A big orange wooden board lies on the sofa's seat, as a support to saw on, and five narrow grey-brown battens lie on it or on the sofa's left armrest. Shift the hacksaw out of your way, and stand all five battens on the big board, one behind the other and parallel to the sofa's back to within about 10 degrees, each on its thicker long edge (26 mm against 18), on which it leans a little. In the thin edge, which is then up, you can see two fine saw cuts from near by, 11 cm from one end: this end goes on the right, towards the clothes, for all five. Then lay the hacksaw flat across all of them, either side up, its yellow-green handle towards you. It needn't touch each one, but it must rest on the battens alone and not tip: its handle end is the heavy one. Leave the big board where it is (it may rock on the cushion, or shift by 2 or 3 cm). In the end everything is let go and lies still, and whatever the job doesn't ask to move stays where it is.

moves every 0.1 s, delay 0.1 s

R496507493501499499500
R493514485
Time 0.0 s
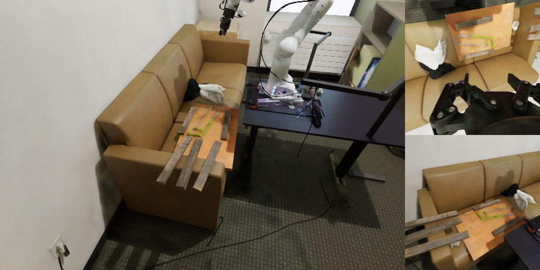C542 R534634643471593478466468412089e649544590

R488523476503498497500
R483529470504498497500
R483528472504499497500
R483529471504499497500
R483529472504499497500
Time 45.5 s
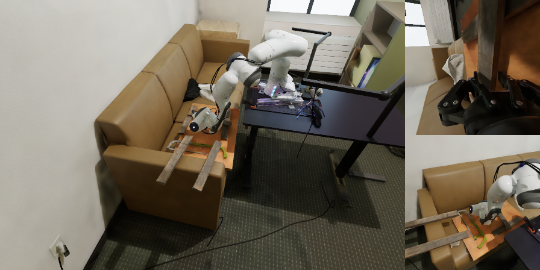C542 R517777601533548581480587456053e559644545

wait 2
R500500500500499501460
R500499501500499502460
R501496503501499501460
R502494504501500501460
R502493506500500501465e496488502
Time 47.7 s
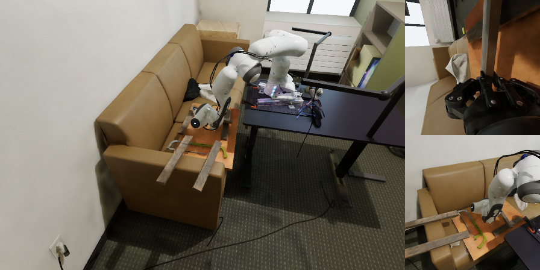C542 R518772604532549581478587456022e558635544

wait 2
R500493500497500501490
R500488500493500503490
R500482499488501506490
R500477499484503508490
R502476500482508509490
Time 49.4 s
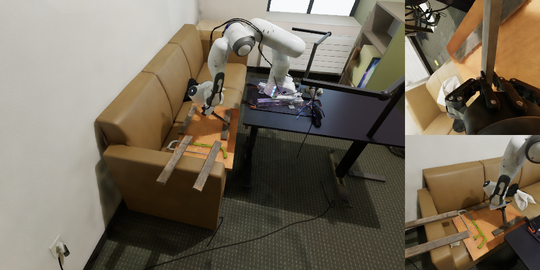C542 R522764605540583538435555448022e550606564

R501499496489524516490
R500498496490524516490
R500498497491524516490
R499497498492523517490
R499497499493523517490
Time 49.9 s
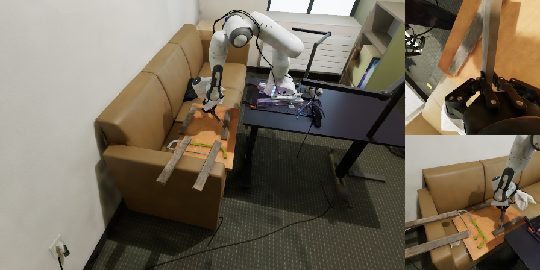C542 R523765604533593517415537463022e548599575

R499497500495523517490
R499497501496524517490
R499496502497524518490
R499496504497524518490
R499496506498524518490
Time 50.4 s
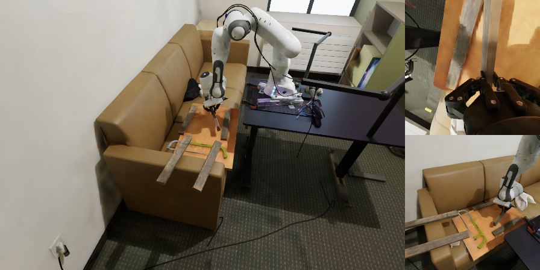C542 R524765603518598504403518487022e548596586

R499495508499524517490
R499499509501523516490
R499502509502521515490
R499513508503517512490
R500523508503514510490
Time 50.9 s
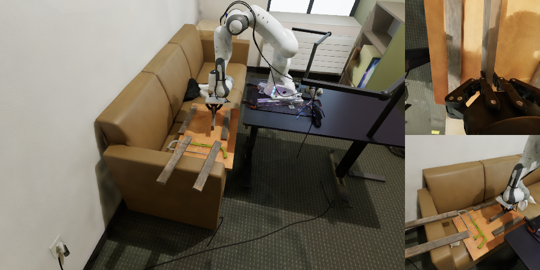C542 R525765603500600499401500512021e549596597

R499523509503510507490
R498525510503507505490
R495525511503505504490
R492523511503504504490
R492522511503504504490
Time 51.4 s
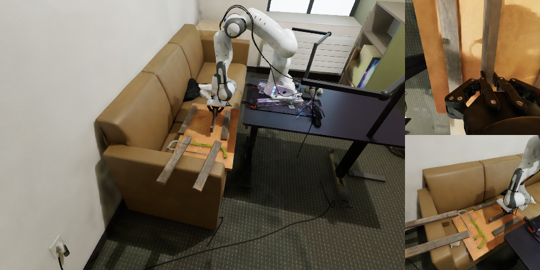C542 R526770602495600500402496519021e548602601

R493518511503504503490
R493517511502504503490
R494516511502503503490
R494516511503503503490
R495516511503503503490
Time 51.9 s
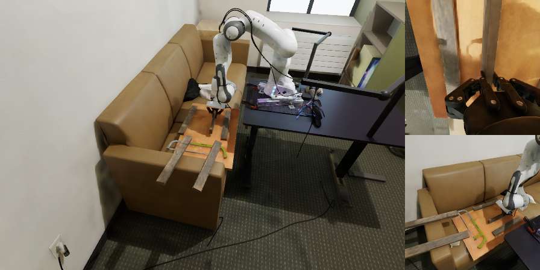C542 R526774602495600500402495520021e547606601

R495516510503503503490
R495514510503502503490
R495512510503502503490
R495510511503502503490
R495508511503502503490
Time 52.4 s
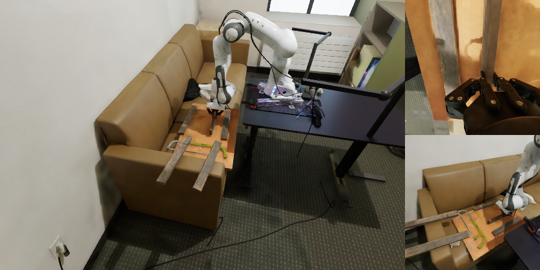C542 R526776602495600500402495520021e546609602

R495508511503502503490
R497508510503502503490
R499506508502502502490
R500505505
R500502503
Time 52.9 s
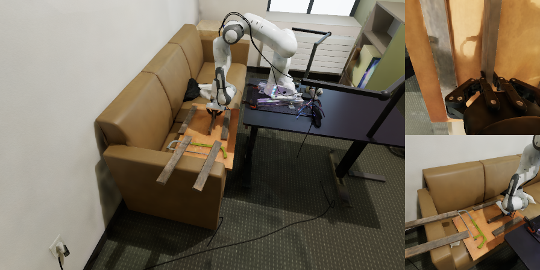C542 R524778604492600502403492522021e546611602

hold
hold
R502500501500499499514
R504499500500499499512
R506498500500499499512
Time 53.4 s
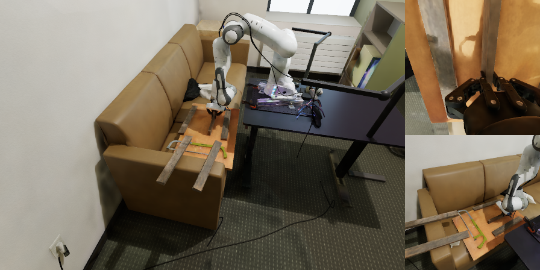C542 R524778605492600503403492523025e546612602

R507496499500499499505
R509488498
R512480496
R514471495
R515464494
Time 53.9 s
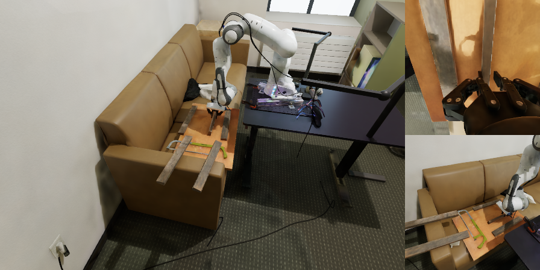C542 R525778606492600503403491523033e546612602

R519458490496499498505
R524455487493498498505
R534459482487498497514
R542464479483497495510
R549473476478496494520
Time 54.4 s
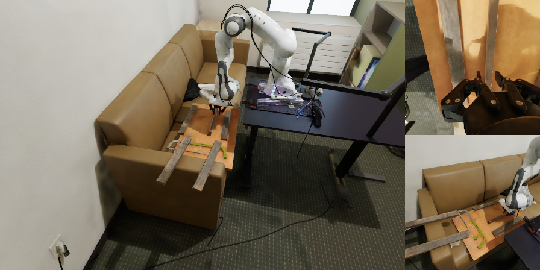C542 R531768603492600498403493523044e550602609

R552480474476496493512
R548492475477496494518
R541500476480497494509
R529503479486497496507
R519511480490497497500
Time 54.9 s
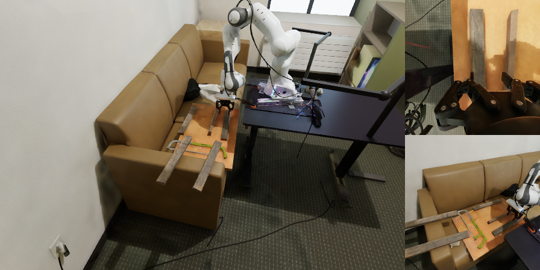C542 R545765598497597475403503522068e561599632

R512514481493497497500
R509517483495497497500
R506516485495497498500
R505512488496497498500
R505510491497497498500
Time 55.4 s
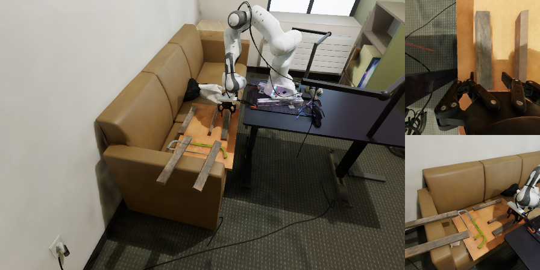C542 R549770595499595468403506522068e563606638

R505509493497497498500
R506509493498497498500
R507510494498497498500
R507511494498497498500
R507509495498497498500
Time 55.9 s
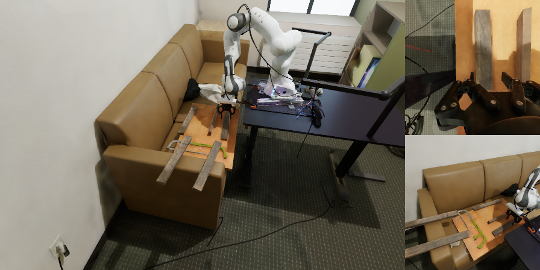C542 R548773594499594467403506522068e563610639

R508506496498497498500
R508504496498497498500
R508502496498497498500
R508501496498497498500
R509500496499497498500
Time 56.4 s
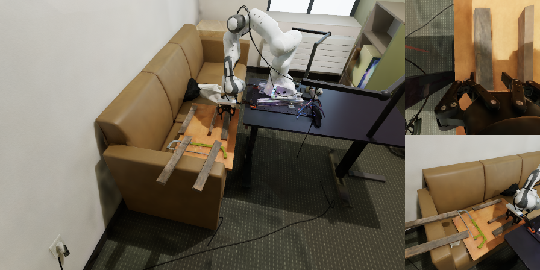C542 R548775594499594467403507522068e563612639

R508500497499497498500
R506499498
R504499498
R501498498
R500498499
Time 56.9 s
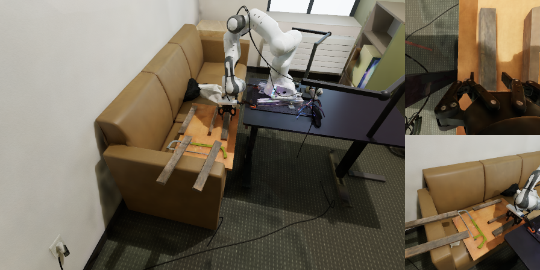C542 R550776593501594465402508519068e563612639

hold
hold
hold
R500498501
R500498502
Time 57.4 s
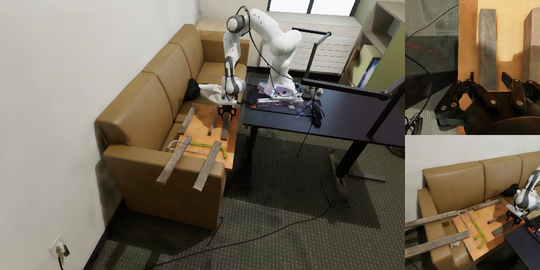C542 R550776592501594465402509519068e562612639

R500498502
R500498502
hold
hold
hold
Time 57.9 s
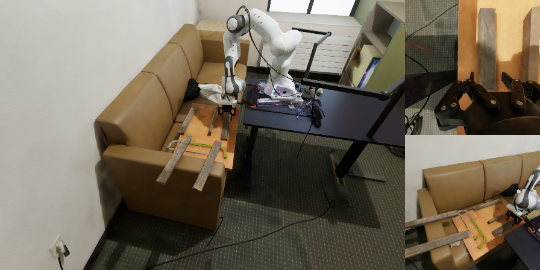C542 R550775593501594466402508519068e562612638

hold
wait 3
R497507500
R495513500499500499500
R494516500
R494520500
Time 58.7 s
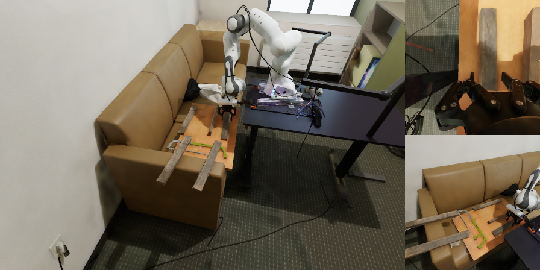C542 R550775593502594465402509519068e562612638

R496522499
R498523497
R498522497
R498521497
R497521497
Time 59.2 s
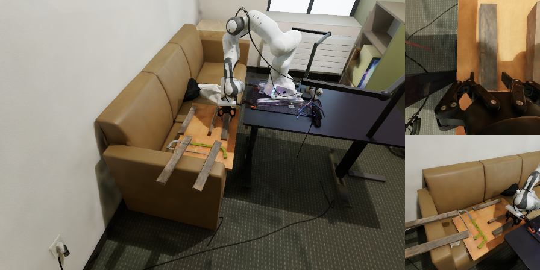C542 R550779593503594465402510519068e562615638

R497518498
R497516498
R497515498
R496513498
R496512498
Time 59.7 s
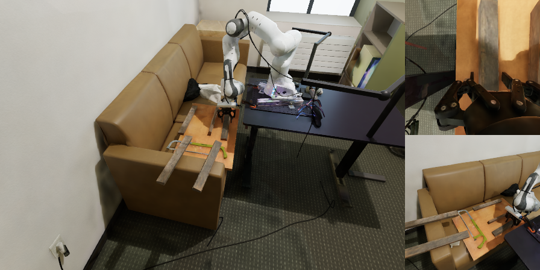C542 R550781593503594465402511519068e561617638

R497511498
R497511498
R497510498500500501465
R498510499500500501465
R498507499500500501468
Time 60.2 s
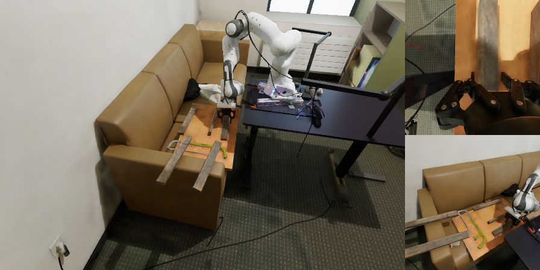C542 R549782593503594465402511519065e561618638

R499504500500500501477
R500501500500500501487
R500500500500500501487
R500500500500500501487
hold
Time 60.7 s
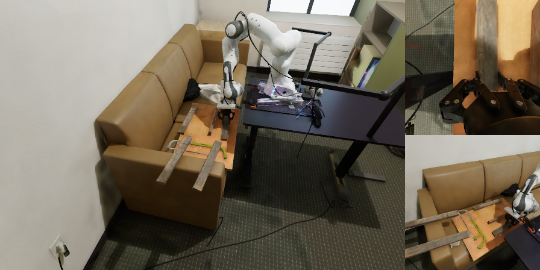C542 R549784592503594465402510519046e561620638

hold
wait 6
R500493500
R500487500
R500478500
R500468500
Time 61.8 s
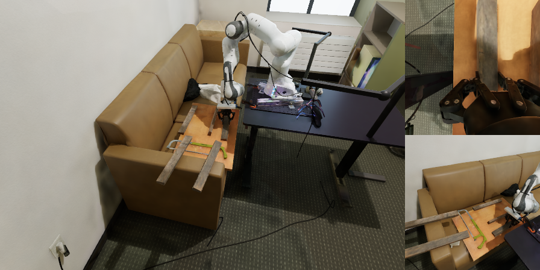C542 R549784592502594465402509519046e561620638

R499454500
R499442500500499499490
R496438501499495499490
R494439501499491498490
R491449501498485497490
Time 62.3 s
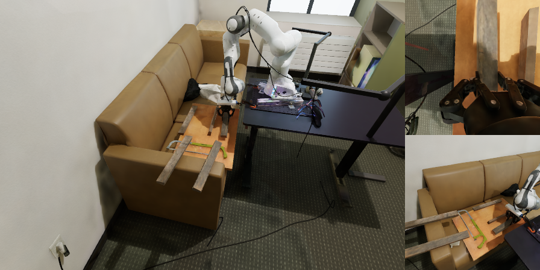C542 R547774593501594466402507517046e562611638

R488460502498480497490
R485471503498476497490
R482478503499474496490
R479484505499473496490
R477486507500472496490
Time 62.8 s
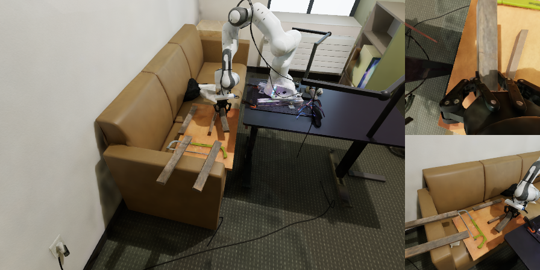C542 R541765594510593464401507491046e562600634

R477488509500472496490
R477488510500472496490
R477488510500472496490
R477487510501472496490e489490474
R476488510501472496490e488492473
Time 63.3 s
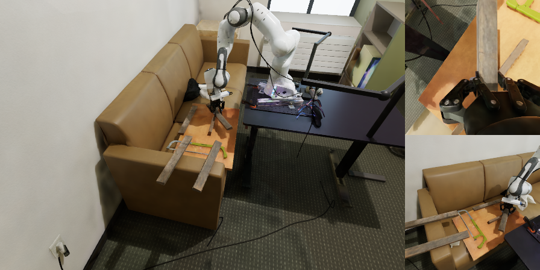C542 R533765595522592467408508461046e559598629

R476488509501472496490
R475488508501472496490
R475489508501472496490
R475490508501473496490
R474491508501473495490
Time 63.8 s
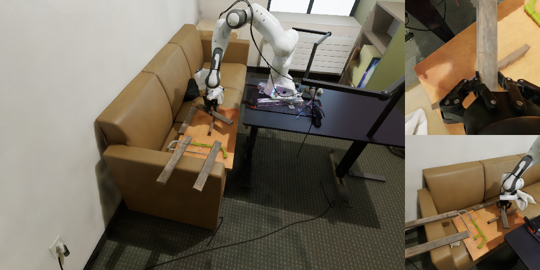C542 R524763598534591477430508429046e555599622

R475494508501474495490
R475497507501475496490
R479505506501479496490
R483511505502484496490
R489509504502489496490
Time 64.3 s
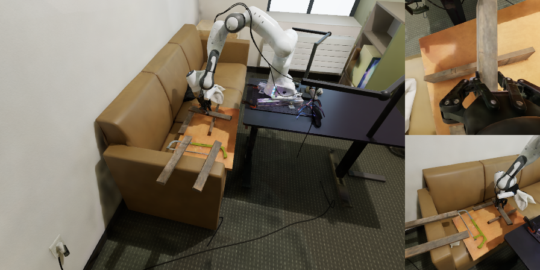C542 R516763601540591488453509412046e552603618

R492509503502494497490
R494507502502496497490
R495505502502498497490
R495503502502498497490
R495501501502498497490
